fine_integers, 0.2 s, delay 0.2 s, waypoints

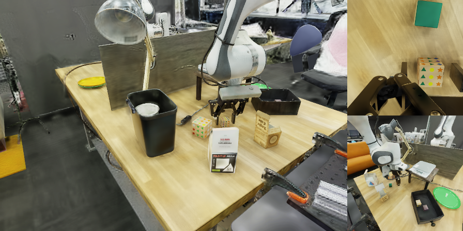R 499 -38 18, -1 0 -100, 50 87 0, 62. Camera 18 564 476, 70 -51 -49, -60 -80 -2
49932,-3838,1760,-8097,-30286,9,6170

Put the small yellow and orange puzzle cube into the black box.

49898,-3793,1831,-8086,-30298,-11,2089
